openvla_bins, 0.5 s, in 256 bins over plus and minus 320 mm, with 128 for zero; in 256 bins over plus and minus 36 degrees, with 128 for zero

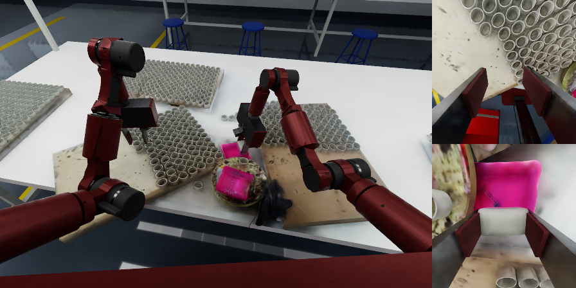R 105 5 814, -16 69 71, -21 -72 66, 48. L -256 -15 674, 0 66 75, 100 -4 3, 45. Base. Head -3 48. Camera 673, 0 -67 -74

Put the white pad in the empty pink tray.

126 130 133 130 128 129 127 128 128 128 128 128 128 121 128 128 128 128 128
